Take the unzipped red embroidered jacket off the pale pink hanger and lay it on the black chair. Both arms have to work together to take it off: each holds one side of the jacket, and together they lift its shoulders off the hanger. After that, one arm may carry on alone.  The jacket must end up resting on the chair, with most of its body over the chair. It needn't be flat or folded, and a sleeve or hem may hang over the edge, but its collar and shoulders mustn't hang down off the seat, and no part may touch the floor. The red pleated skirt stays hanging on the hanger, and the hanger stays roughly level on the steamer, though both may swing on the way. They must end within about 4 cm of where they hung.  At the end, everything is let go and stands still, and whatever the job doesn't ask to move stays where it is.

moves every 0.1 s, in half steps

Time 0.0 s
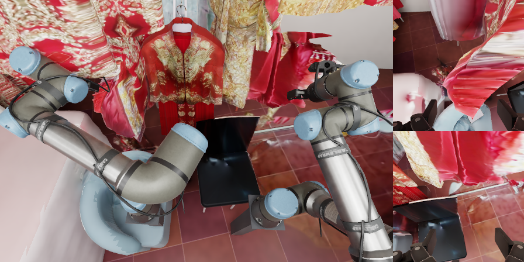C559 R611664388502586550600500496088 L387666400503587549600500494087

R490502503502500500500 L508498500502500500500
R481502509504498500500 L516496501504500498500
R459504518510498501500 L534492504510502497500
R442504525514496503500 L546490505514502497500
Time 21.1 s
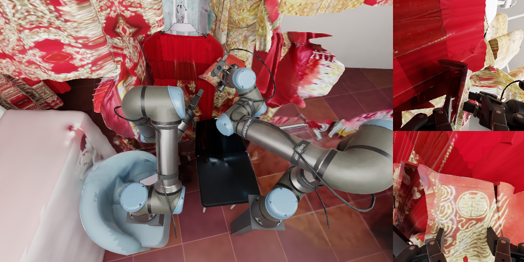C559 R536684440487566574556443561063 L511691425552455573501416446048

hold
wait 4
L504496504506504508500
L506492508509506515500
L509484519517510525500
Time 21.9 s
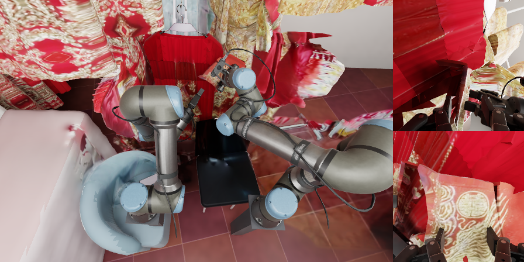C559 R536684440487566574556443561063 L512691427556455569505418443048

L511478523520512531500
L514476529520510529500
L514476527517508523500
L518478527509504513500
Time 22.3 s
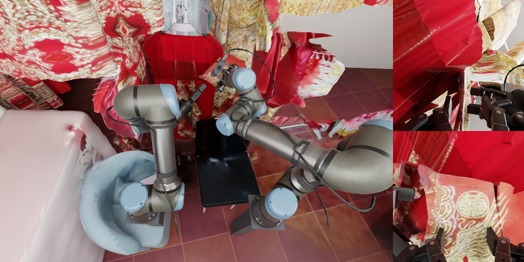C559 R536684440487566574556443561063 L514687432568459561514426434048

L520478525504502506500
L529478524500500500495
L533476524502500498495
L533478522502500500493
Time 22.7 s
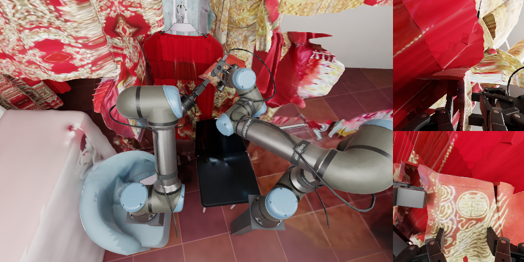C559 R536684440487566574556443561063 L519683437568459560514427434043

L531482522
L523488515
L517488511
L508494504
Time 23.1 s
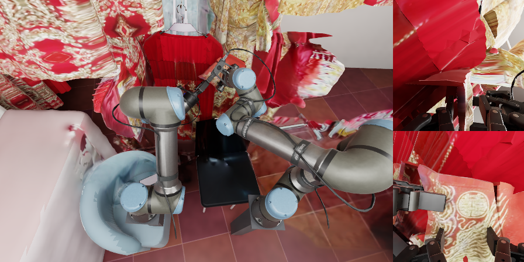C559 R536684440487566574556443561063 L523681440568459560515427434041

L506496502
L502500498
hold
hold
L500500500500500500460
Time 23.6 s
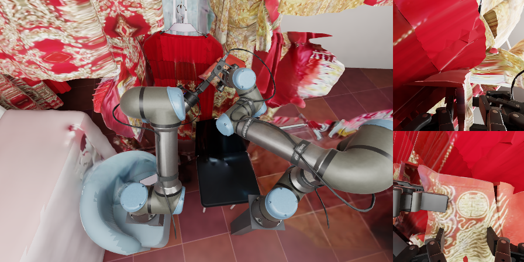C559 R536684440487566574556443561063 L523681440568459560515427433040

L500500500500500500460
L500500500500500500460
L500500500500500500476
L502498496502500500492
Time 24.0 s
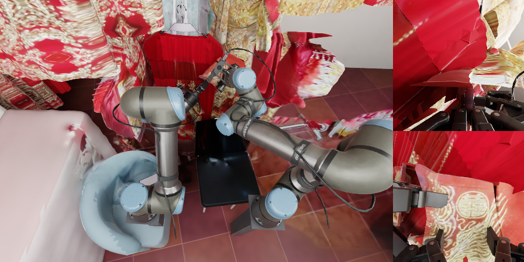C559 R536684440487566574556443560063 L523681440568459560515427434005

L502498498500500500495
L502498498500500500495
L502498498500500500495
hold
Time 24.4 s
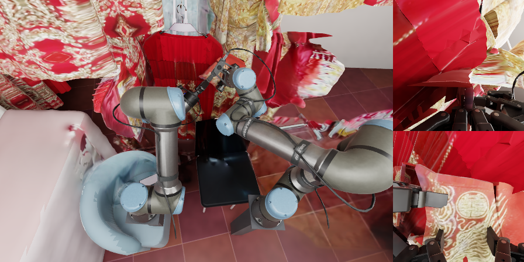C559 R536684440487566574556443560063 L523681440568459561515427434004

hold
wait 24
R498502500500500500514
R498502500500500500513
R498502500500500500513
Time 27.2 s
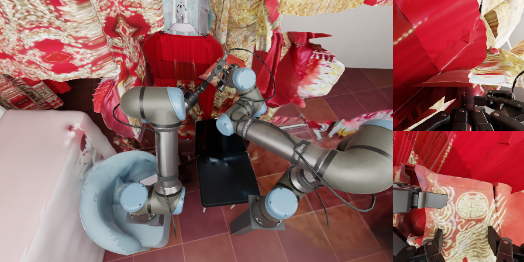C559 R536683440487566574556443560072 L523681440568459561515427434004

R498502500500500500508
hold
hold
hold
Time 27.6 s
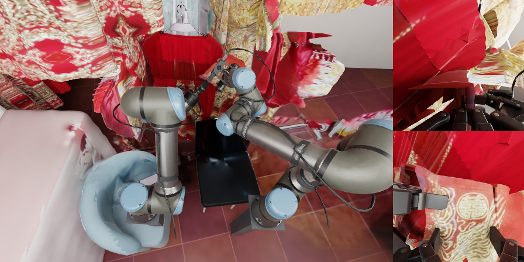C559 R536683440487566574556443560076 L523681440568459560515427434004

hold
hold
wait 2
R502498494500500500512
R503494488500500500512
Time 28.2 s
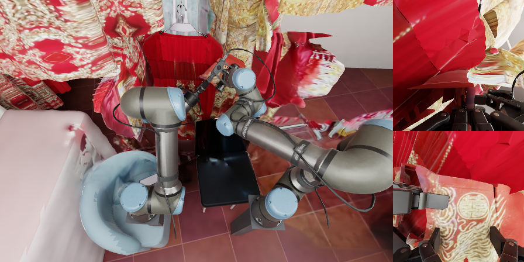C559 R536684440487566574556443560081 L523681440568459561515427434004

R504478466500500500512
R505462450
R508446430
R511442423 L500498500
